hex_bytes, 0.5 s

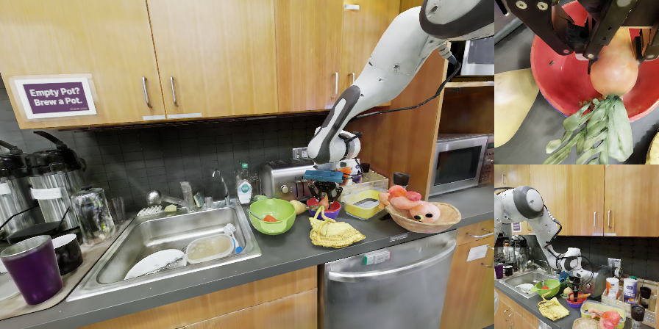R 316 359 693, 0 100 1, 80 0 -60, 33. Camera 409, -2 21 98, 100 8 0

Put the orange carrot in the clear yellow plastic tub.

80780B63C800800800FF4
